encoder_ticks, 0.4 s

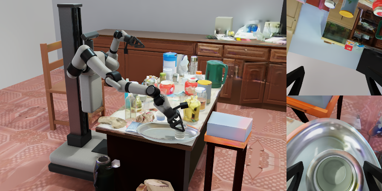R joints -51 1 21 -41 -32 41 -45, 707 -277 74, 62 21 -75, 32 -95 0, 89. L joints 34 66 126 -141 19 -49 -78, 274 255 404, 93 1 -36, -13 94 -31, 89. Camera 1005 -1714 786, -32 88 -34, 94 34 0
1467,2061,2285,1578,1685,2512,1531,89,2431,2803,3486,442,2262,1494,1156,89

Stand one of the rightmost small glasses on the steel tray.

1458,2061,2285,1579,1682,2522,1524,90,2431,2803,3486,442,2262,1494,1156,89
